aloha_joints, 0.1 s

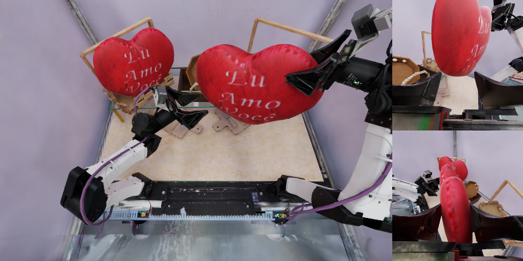R joints -9 67 112 -52 -65 -7, 223 -191 539, 56 83 -5, 83 -56 -2, 65. L joints -28 62 32 59 34 -31, 245 53 368, 38 -84 39, -92 -31 22, 89. Camera -135 38 863, 48 4 -88, 2 -100 -4
[-0.494, 1.080, 0.560, 1.029, 0.601, -0.543, 1.00, -0.156, 1.168, 1.949, -0.913, -1.138, -0.118, 0.72]

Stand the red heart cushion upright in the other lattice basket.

[-0.456, 1.063, 0.609, 0.747, 0.575, -0.409, 0.99, -0.195, 1.239, 1.935, -0.780, -1.189, -0.094, 0.34]
